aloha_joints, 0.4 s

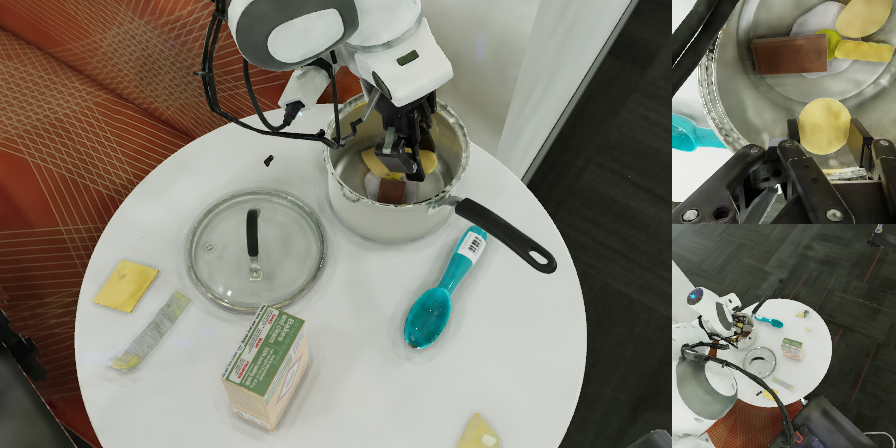R joints 1 50 -25 -91 9 149 38, 693 -288 97, 13 -26 -96, 87 49 -2, 40. Camera 253 -644 875, 34 39 -86, 75 -66 0
[0.011, 0.867, -0.432, -1.589, 0.160, 2.605, 0.663, 0.46]

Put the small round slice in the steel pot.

[0.012, 0.960, -0.426, -1.562, 0.165, 2.712, 0.694, 0.00]
